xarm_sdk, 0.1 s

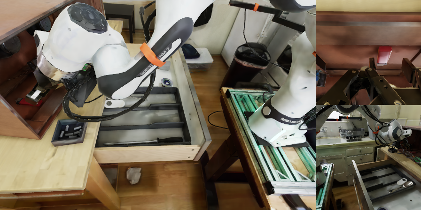R 856 43 54, 69 -8 -72, 10 99 -1, 47. Camera 494 381 414, -3 -67 -74, -100 -2 6
arm.set_servo_cartesian([855.6, 43.4, 53.5, -179.6, 43.8, 174.4])
arm.set_gripper_position(459)

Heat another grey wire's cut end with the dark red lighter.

arm.set_servo_cartesian([861.0, 42.6, 49.3, -179.6, 43.9, 175.2])
arm.set_gripper_position(464)
